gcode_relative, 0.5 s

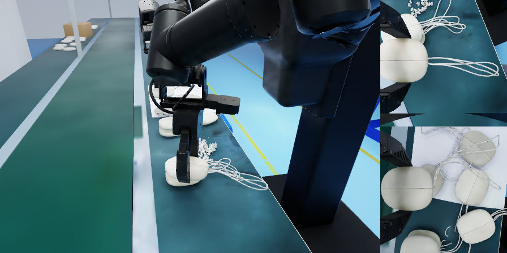R 368 -289 90, 0 0 -100, -11 99 0, 88. L 342 229 86, 0 0 -100, 38 92 0, 89. Camera 438 744 492, -17 -87 -47, -98 19 1

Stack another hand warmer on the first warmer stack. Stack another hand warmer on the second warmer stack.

T1 G91 G1 X-0.2 Y59.7 Z-0.7 A0.2 B0.0 C-2.8 S73.9
T2 G91 G1 X7.0 Y-29.3 Z3.2 A-0.2 B-0.1 C8.9 S74.0
